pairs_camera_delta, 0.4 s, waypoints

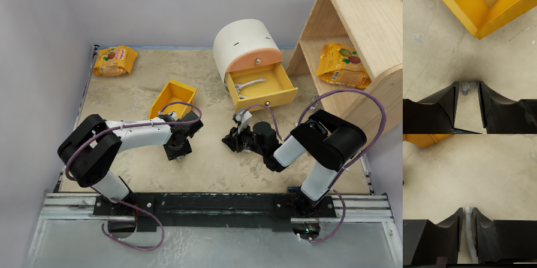R 96 14 956, -70 -35 62, 69 -53 49, 17. L -86 73 933, -11 15 98, 93 -34 15, 34. Camera 879, -1 -46 -89

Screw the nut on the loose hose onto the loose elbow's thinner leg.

R: position x=+0 y=+0 z=+0 grip=-5 | L: position x=+2 y=+3 z=+0 rotation rx=-0.7 ry=+0.4 rz=+0.3 grip=-10
